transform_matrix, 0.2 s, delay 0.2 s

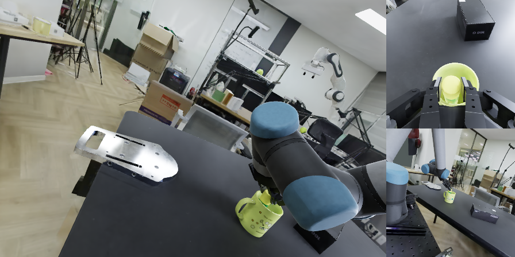R 485 234 122, 51 -55 -66, -73 -68 0, 29. Camera 6 495 339, 94 2 -33, 18 -86 48
matrix: 0.452 -0.730 0.513 0.485 -0.478 -0.684 -0.552 0.234 0.753 0.004 -0.657 0.122; gripper: 0.029

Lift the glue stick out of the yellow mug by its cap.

matrix: 0.495 -0.730 0.472 0.491 -0.525 -0.684 -0.507 0.224 0.692 0.003 -0.722 0.134; gripper: 0.000
